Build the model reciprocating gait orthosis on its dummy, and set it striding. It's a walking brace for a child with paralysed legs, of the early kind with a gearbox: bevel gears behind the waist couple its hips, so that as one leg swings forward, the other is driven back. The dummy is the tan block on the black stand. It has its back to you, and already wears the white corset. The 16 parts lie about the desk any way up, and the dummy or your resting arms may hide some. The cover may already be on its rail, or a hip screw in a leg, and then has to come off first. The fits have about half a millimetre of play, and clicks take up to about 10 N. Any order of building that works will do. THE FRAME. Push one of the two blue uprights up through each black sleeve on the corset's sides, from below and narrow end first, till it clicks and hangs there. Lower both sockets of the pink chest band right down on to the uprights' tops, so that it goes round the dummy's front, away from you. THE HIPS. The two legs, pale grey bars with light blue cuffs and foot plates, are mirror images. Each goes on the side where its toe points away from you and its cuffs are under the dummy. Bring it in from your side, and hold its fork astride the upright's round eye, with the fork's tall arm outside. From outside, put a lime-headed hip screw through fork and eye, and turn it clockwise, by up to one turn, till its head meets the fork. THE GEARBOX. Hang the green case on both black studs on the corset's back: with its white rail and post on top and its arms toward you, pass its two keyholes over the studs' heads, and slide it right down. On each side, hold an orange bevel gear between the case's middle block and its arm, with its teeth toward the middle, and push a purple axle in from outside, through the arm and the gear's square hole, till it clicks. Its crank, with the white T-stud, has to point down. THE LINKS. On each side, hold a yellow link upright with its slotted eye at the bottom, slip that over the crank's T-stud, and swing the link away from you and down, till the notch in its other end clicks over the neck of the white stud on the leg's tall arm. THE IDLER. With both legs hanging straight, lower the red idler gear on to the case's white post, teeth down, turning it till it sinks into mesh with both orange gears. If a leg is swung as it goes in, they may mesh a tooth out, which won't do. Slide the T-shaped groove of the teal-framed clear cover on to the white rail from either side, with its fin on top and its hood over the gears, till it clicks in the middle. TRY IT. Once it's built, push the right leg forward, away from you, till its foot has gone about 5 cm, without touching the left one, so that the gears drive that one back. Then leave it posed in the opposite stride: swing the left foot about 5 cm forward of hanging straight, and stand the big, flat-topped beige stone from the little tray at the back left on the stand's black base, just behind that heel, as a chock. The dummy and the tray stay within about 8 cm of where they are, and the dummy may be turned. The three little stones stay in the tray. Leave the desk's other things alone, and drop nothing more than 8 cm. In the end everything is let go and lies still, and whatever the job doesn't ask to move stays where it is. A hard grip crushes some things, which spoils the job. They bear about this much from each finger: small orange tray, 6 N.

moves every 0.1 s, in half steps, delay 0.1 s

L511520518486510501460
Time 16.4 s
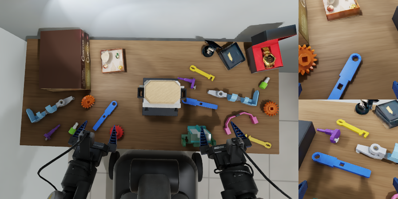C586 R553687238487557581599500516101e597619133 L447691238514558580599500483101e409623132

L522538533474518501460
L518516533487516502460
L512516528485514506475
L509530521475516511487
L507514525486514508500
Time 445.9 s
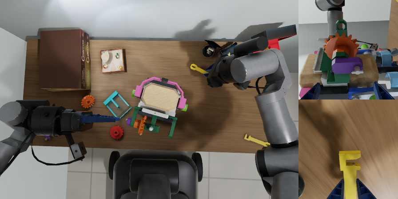C586 R549706289477596512453500412013e581633218 L470653244600500498500600502059e387621188

R502496501
hold
hold
R502498497499502502490e503500499
R498500487494510506490e508500493
R493502471489518512490e515502486
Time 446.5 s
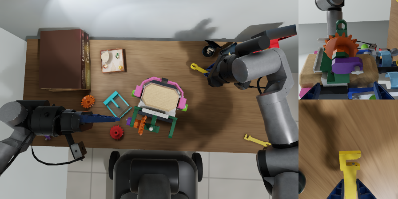C586 R548705289475596512450497413013e583633216 L470653244600500498500600502059e387621188

R492502457483524518490e522504478
R490500444476532523490e528506470
R488494436472538525490e533504466
R486490428466540527490e539504460
R485484418461542528490e539500455
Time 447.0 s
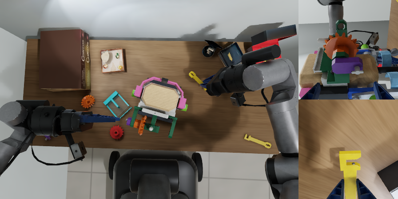C586 R543703274455589500430466437013e590633210 L470653244600500498500600502059e387621188

R484476415456542528490e541498452
R486468411453542526490e541496452
R486462411451540525490e539494451
R487456414449536524490e537490452
R487452417449532521490e534488457
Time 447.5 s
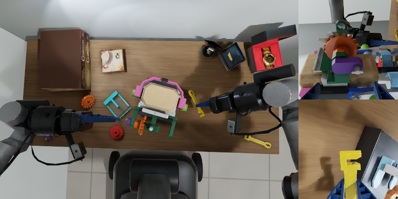C586 R537692250430569485430428495014e600632197 L470653244600500498500600502059e387621188

R488450424450528520490e531486458
R490452432452524516490e526486462
R494456441458520513490e523486467
R494462453466514511490e519488471
R498472467475510507490e514490480
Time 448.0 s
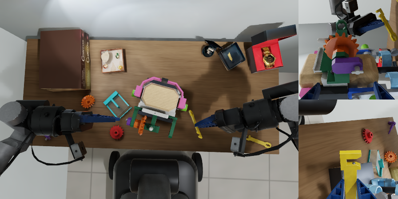C586 R534680235418552476443425534014e606629190 L470653244600500498500600502059e387621188

R499484481486506504490e507494488
R502494492495502502490e504498493
hold
hold
hold
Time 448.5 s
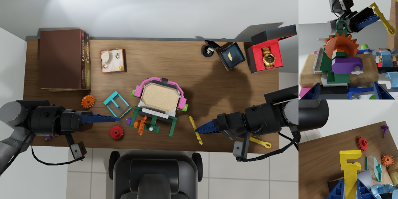C586 R534678233416549475445427540014e605630187 L470653244600500498500600502059e387621188

hold
R480502495491508504490e494508494
R426504488469524519490e477532480
R369500476441540535490e452558463
R338494473420550544490e434570446
R343486477413550545490e428564441
R372484483423538539490e434550446
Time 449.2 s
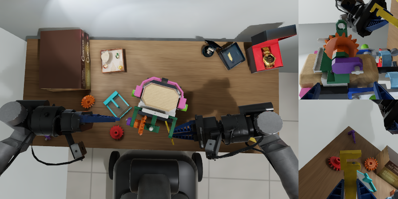C586 R503676231401513493488454588013e597639180 L470653244600500498500600502059e387621188

R419486489448522526490e454530464
R466494495480508511490e479512484
R492500498
hold
hold
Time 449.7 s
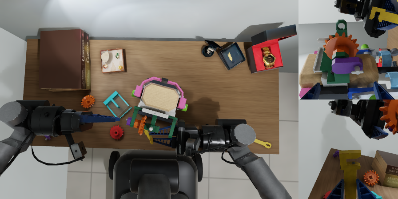C586 R494674229400501502501474597014e589645174 L470653244600500498500600502059e387621188

hold
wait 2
L500508496515504502466
L499516490531506506466
L501516489535506506479
L503516486535504504500
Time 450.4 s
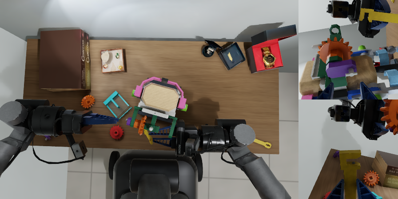C586 R493674229400500502501474597014e589645174 L470655243600504495497598520026e387622188

L506516485536504502500
L507516488536504502500
L507514488537504500500
L508514486537502500500
L510514487535502499500
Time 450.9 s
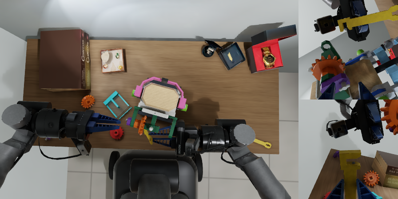C586 R493674229400500502501474597014e589645174 L471660239600508494496585553026e389625185

L511514488536502497500
L511514488536500497500
L510514487536500497500
L511514488536500497500
L513514489537500496500
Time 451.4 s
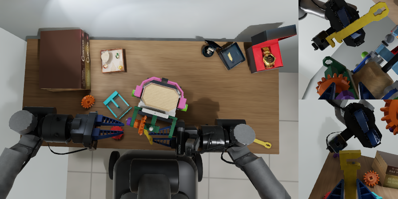C586 R493674229400500502501474597014e589645174 L474664236600508497498558581026e392630180

L513512489535500495500
L511512488534500496500
L511512488536500497500
L513510489535500495500
L515510490535500495500
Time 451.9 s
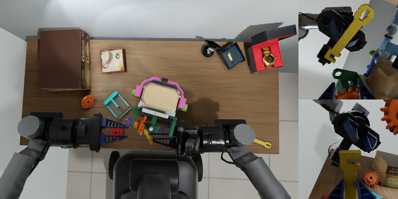C586 R493674229400500502501474597014e589645174 L477666233600506498500531595026e396635177

L515510490537500496500
L516508488537500496500
L516508488534500496500
L513508489531500497500
L512504491527500497500
